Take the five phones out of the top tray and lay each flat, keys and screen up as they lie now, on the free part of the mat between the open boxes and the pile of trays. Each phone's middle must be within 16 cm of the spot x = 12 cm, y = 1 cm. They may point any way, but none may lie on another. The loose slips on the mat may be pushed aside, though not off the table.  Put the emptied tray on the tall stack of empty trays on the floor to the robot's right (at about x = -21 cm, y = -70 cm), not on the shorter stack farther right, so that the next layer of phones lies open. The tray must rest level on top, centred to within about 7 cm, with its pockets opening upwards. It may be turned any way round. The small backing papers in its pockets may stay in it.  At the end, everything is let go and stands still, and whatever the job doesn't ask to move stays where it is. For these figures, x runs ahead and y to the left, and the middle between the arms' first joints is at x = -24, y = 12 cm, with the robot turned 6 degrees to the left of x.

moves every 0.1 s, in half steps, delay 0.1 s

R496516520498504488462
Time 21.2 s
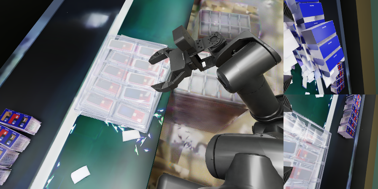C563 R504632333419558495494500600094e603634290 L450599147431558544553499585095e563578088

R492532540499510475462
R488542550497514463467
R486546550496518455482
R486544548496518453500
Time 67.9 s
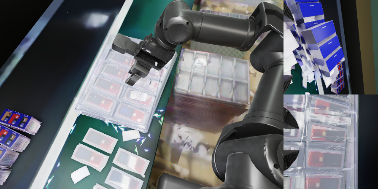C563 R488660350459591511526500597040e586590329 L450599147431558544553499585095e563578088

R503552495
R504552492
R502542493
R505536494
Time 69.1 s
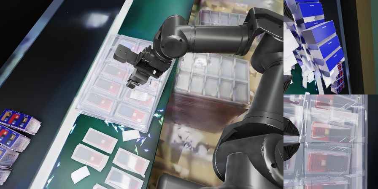C563 R487672350459590511526500596013e586591329 L450599147431558544553499585095e563578088

R503504497
R503504497
R503502497
R501502497
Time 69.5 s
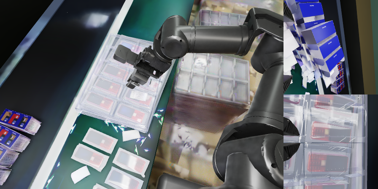C563 R487672350458590511526500596013e586591329 L450599147431558544553499585095e563578088

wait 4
R502486499
R502470499
R511442509500504500490
R515420521503506503490
R555436544504522507490
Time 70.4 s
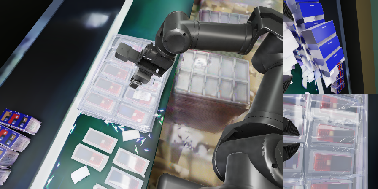C563 R491669348462592509527501596013e587591329 L450599147431558544553499585095e563578088

R594460559504538505490
R618482564503548503490
R611484562503552503490
R610490558503554503490
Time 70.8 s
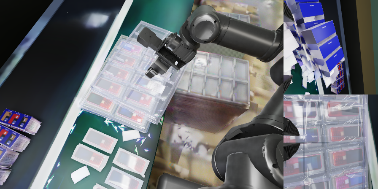C563 R511661358465591521552501585013e601594319 L450599147431558544553499585095e563578088

R601490556503554503490
R600492553503556501490
R598490553503556501490
R600490553503554501490
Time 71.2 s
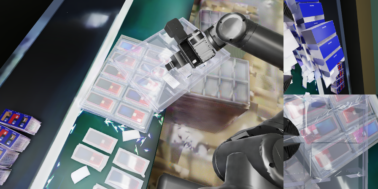C563 R533661367475591533581500559013e612595308 L450599147431558544553499585095e563578088

R603492554504554501490
R603492554504556501490
R604494551503556501490e520490469
R613494553503554501490e517490474
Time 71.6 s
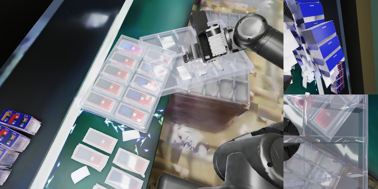C563 R554661377490591540597500524013e618595300 L450599147431558544553499585095e563578088

R624494556502554499490
R627498559502552499490
R628502561503548501490
R618536556503532501490
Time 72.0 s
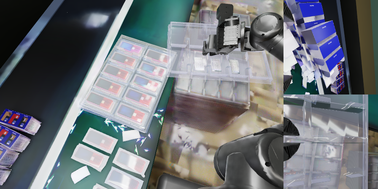C563 R575661385504591541600499492013e620594296 L450599147431558544553499585095e563578088

R605568549503516501490
R571602532500506500490
R541620523
R512632511
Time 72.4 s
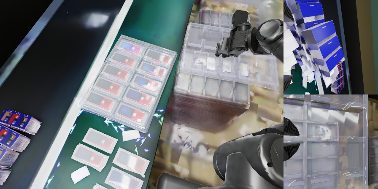C563 R597678394510591541598499478013e619598297 L450599147431558544553499585095e563578088

R502634508
R494632506
R494628506
R495604506
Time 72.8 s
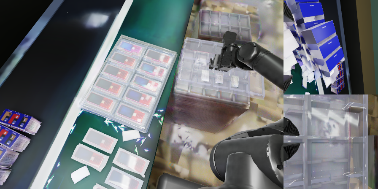C563 R598706395510591541598499478013e613609301 L450599147431558544553499585095e563578088

R496580508
R495546512
R493526511e482526503
R493514513e485522500
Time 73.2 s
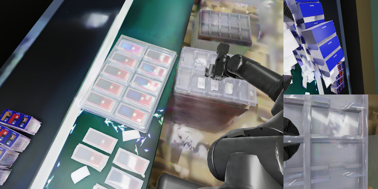C563 R599721394510591540598499478013e608616303 L450599147431558544553499585095e563578088

R493516511
R499508509
R499500509
R498498507
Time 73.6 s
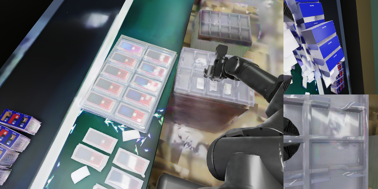C563 R598724395510591540597500478013e606619304 L450599147431558544553499585095e563578088

R498498507
R498498507
R498498507
R498498507
R498498507
R498498507
R498498507
R498498507
R498498507
R498498507
R498498507503502501528
R498498507503502501528
R498496507503502501524
R498496507502500499510
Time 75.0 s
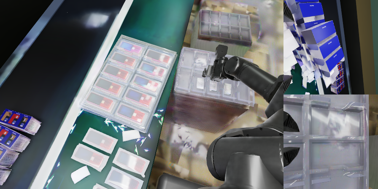C563 R598724395509591541597500477033e606619304 L450599147431558544553499585095e563578088

R499496504
R499496504
R499498503
hold
R498474501
R499452498
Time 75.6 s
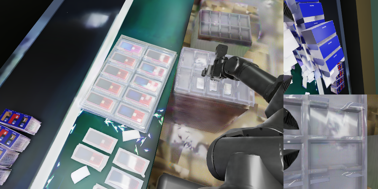C563 R598723395510591541597500477039e607619303 L450599147431558544553499585095e563578088

R499420490
R500402481
R494392466
R490396453
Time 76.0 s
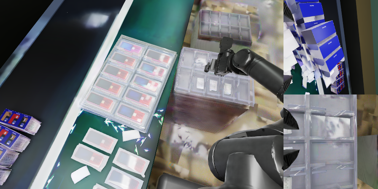C563 R597707392510591541597500477039e614612298 L450599147431558544553499585095e563578088

R489418451
R488436460e525488452
R492466475e513500473
R496488493
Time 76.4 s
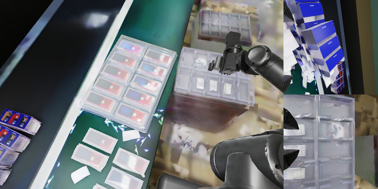C563 R595692384510591541597499477039e620608289 L450599147431558544553499585095e563578088

hold
hold
hold
hold
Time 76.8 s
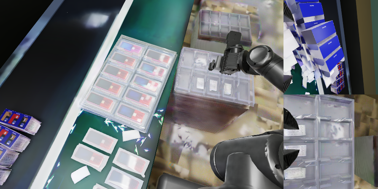C563 R595691384510590541597500477039e621608288 L450599147431558544553499585095e563578088

hold
hold
hold
hold
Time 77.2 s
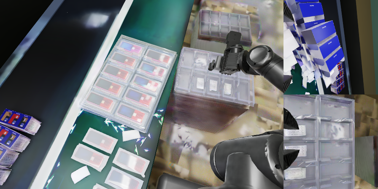C563 R595691383510591541597500477039e621608288 L450599147431558544553499585095e563578088

hold
hold
hold
hold
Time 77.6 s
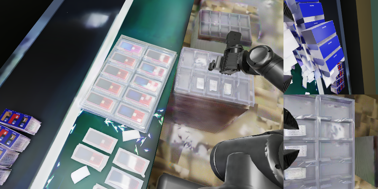C563 R595691383510591541597500477039e621608288 L450599147431558544553499585095e563578088

done
